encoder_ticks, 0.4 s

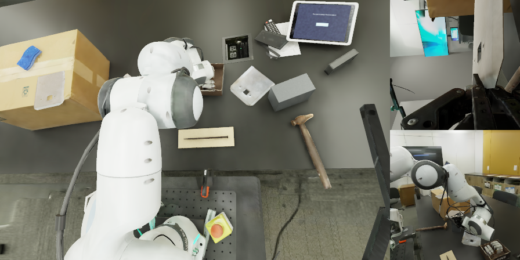R joints -4 69 0 -83 66 79 119, 508 222 175, -38 92 -3, -6 -5 -100, 5. Camera 147 -203 954, 28 20 -94, 3 -98 -20
2000,2833,2051,1108,2797,2952,3401,5

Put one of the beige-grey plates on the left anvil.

2015,2912,2043,1231,2775,2938,3455,0
